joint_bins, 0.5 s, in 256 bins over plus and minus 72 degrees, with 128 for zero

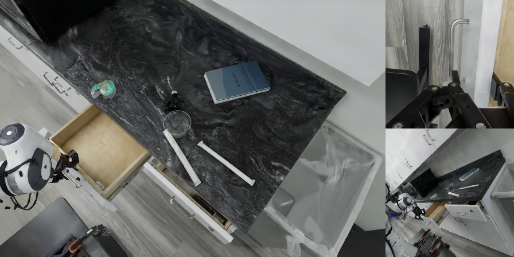R joints 33 13 12 -153 -11 165 141, 282 304 -61, 0 0 -100, 100 6 1, 40. Camera 397 -214 843, 33 31 -89, 69 -73 0

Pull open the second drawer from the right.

129 128 127 128 129 128 127 117
